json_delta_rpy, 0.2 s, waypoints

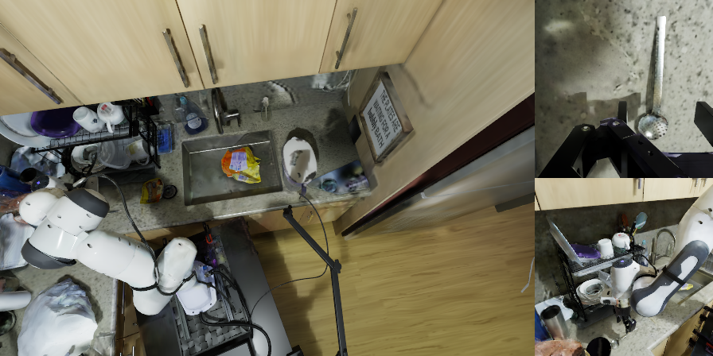R 479 328 234, 1 1 -100, -98 17 -1, 65. Camera -156 -297 1464, 34 -15 -93, -40 -92 0

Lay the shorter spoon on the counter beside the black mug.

{"arm": {"position": {"x": -16.2, "y": -40.8, "z": 77.0}, "rotation": {"roll": -0.7, "pitch": 0.8, "yaw": -0.3}, "grip": 1.00}}
